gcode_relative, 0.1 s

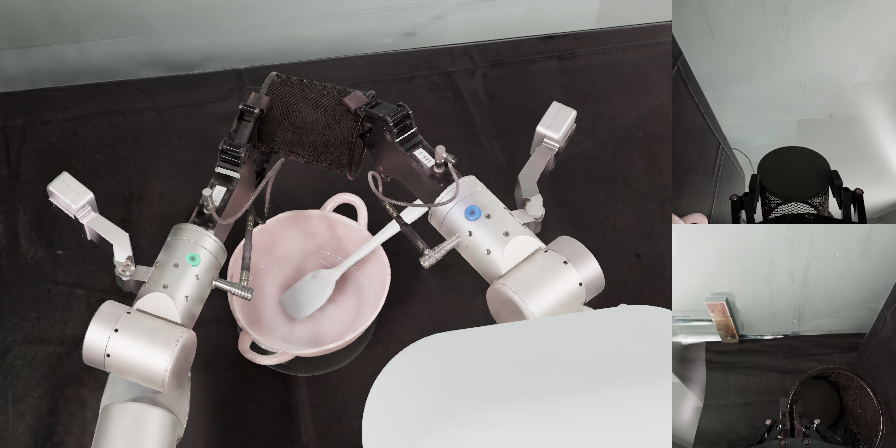R 570 -9 233, 86 51 0, 0 0 -100, 5. L 583 86 194, 88 -47 0, 0 0 100, 70. Camera -102 99 1055, 55 -7 -83, -13 -99 0

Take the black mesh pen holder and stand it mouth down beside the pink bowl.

T1 G91 G1 X0.0 Y0.6 Z0.4 A0.0 B0.0 C0.0 S16.5
T2 G91 G1 X0.1 Y0.3 Z0.0 A0.0 B0.0 C0.0 S56.0
